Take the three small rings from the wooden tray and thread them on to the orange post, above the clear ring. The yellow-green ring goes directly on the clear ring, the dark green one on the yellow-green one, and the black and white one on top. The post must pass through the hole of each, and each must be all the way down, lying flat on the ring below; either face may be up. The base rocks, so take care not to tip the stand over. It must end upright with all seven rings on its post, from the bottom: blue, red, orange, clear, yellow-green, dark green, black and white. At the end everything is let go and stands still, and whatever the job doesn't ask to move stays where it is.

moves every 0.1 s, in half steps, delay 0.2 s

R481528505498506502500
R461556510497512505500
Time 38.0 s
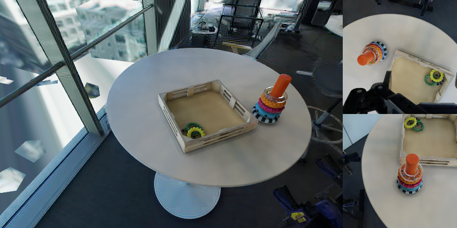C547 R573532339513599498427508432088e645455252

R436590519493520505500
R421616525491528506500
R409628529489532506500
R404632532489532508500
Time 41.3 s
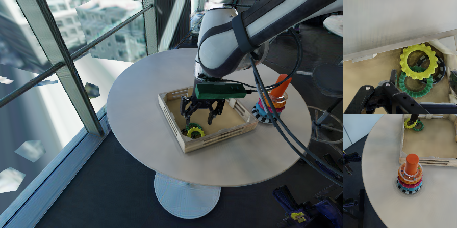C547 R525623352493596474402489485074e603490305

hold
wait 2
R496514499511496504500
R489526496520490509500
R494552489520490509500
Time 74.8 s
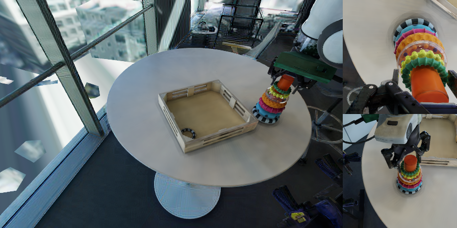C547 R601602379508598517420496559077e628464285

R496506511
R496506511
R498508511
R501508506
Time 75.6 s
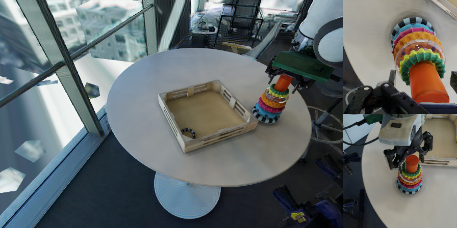C547 R600603381507598516419496559077e627465287

R501498496
R501498496
R501498496
R502498498
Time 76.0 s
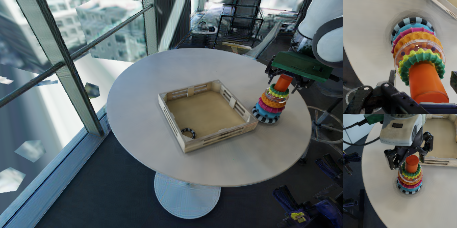C547 R600604381507598516419497559077e627464286

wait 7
R503468495
R505438493500502498500
R499404496500504500500
R494378501500506500500
R470402493496520503500
R449438484492534503500
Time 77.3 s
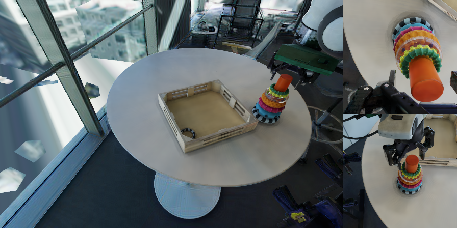C547 R600594380507599514420497560077e630462283

R426478480488546504500
R410504482487552506500
R388530486488548504500
R373550490492544503500
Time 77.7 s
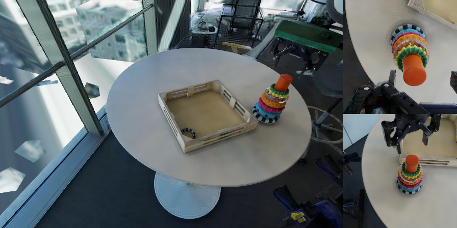C547 R592585376505600508432498573077e632460279

R356568499496534503500
R347578505503526504500
R345586505502520502500
R349590504502520502500
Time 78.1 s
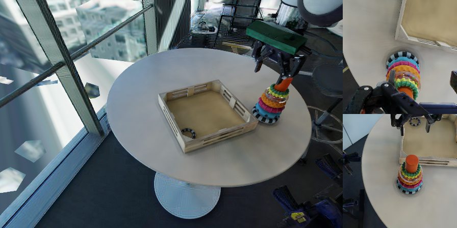C547 R573590372502600503445499584077e624464282

R350592502502518502500
R350592500502518502500
R353594496500518500500
R357596491498518498500
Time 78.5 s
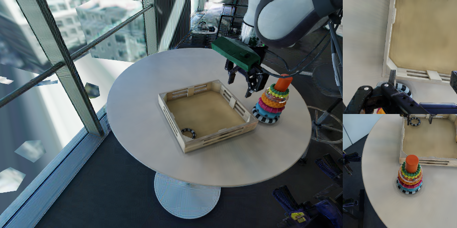C547 R552601369501600502451499587077e612472288

R358596489497518496500
R360598484495518497500
R362592488497518496500
R365588492498518498500
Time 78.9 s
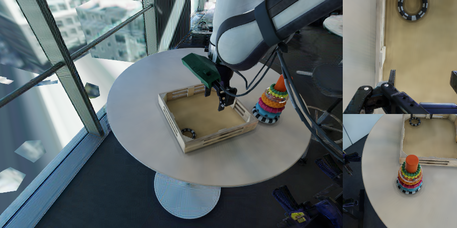C547 R533612364501600499457501590077e600482291

R386574498500516498500
R407562503500514498500
R440540518504510499500
R464520530506506501500
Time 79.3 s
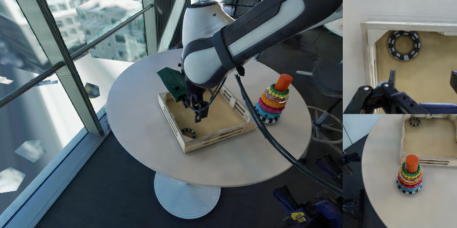C547 R516622360501600497462503592077e591493293

R480510528506504501500
R489508522504504499500
R492510515
R496514511
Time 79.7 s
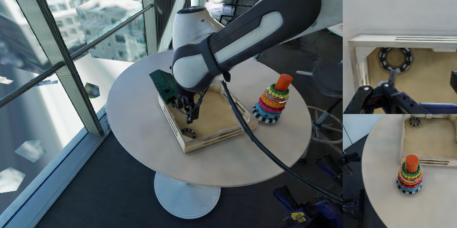C547 R512622363500600498462501593077e589497294

R496516511
R497516509
R497514509
R497510507
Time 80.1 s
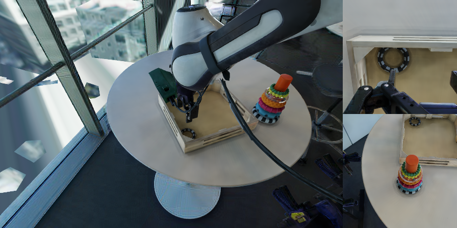C547 R512623363500600499463501593077e588498295

R499506504
hold
hold
R502496500
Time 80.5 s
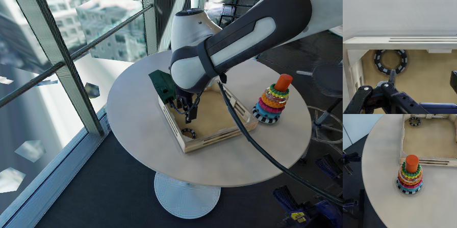C547 R512625364500600499464501593077e588499295

R502496500
hold
hold
hold
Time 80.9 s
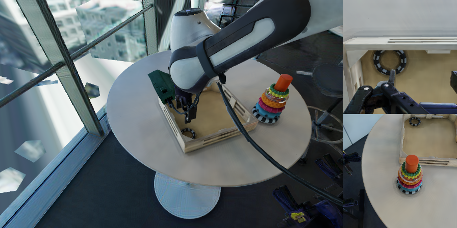C547 R511624364501600499464501593077e587500295

hold
hold
hold
hold
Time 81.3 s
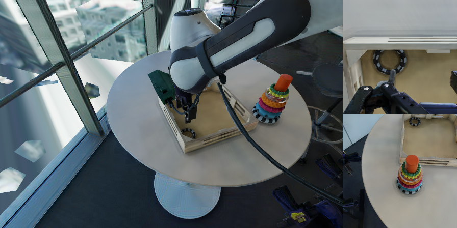C547 R512624364501600500464501593077e587500295

R499520494500502502500
R499544492
R497560494501500504500
R494568499
R492570501501500506500
R488566502501500508500
R484554501501500508500
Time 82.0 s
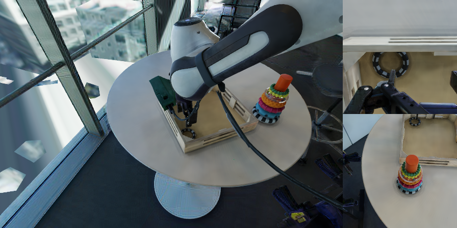C547 R513632364502600500464501593077e586503296

R482544501499500508500
R484526501499500506500
R486512500
R484506501
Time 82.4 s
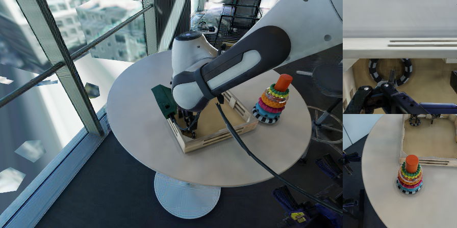C547 R514638363503600500464501593077e585506296

R484506501
R484506501
R486506500
R486506500
R486506500
R486506500
R490506500
R494506501
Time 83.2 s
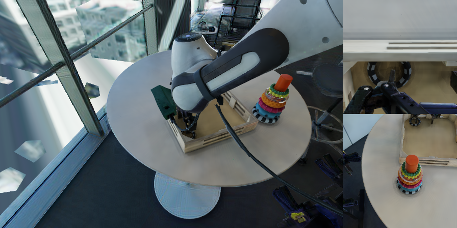C547 R513638363501600501464500593077e585507297

R498504502
hold
hold
hold
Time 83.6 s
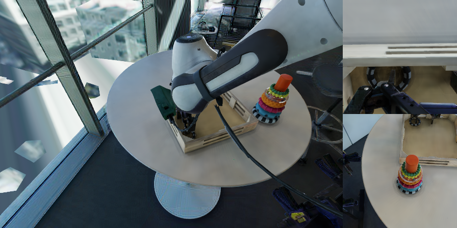C547 R512639363500600500465500594077e585507297

R500504510497498496500
R503510520497498494500
R500512536497498494500
R496510549497498494500
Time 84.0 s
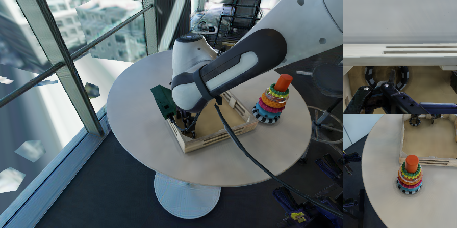C547 R512639365500600500464500593077e585509298

R489506557
R485504557
R484504549
R486506541
